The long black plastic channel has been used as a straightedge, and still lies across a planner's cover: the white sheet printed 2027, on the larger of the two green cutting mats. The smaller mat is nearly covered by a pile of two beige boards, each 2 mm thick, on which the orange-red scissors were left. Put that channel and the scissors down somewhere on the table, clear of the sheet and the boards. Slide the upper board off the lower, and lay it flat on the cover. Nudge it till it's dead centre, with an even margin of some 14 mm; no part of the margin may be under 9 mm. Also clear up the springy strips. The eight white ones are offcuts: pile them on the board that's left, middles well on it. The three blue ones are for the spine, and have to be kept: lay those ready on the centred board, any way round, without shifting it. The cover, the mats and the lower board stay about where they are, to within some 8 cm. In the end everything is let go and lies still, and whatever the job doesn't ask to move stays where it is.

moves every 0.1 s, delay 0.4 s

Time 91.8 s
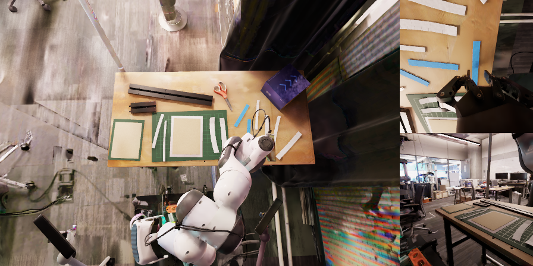C576 R567824297498600498500498400040e508687225

R508501500
R505501500
R503500501
hold
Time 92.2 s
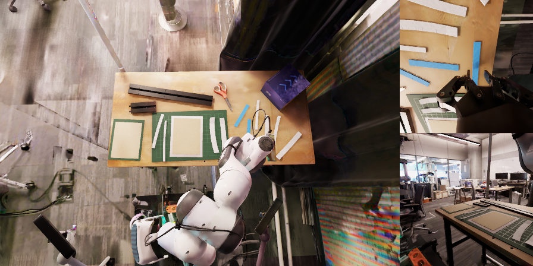C576 R568824297499600499501499400040e508687225

hold
hold
hold
hold
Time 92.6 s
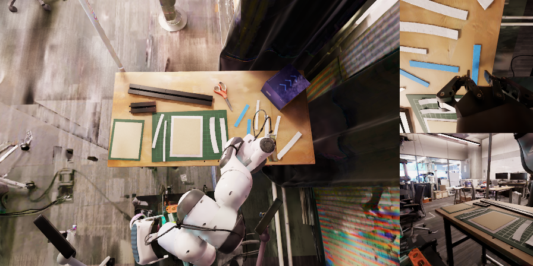C576 R570824297500600500502500400040e508687225

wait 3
R500506502
R500512502
R500515502
R500515502
R500513502
R500511503
R499509503
R499507503
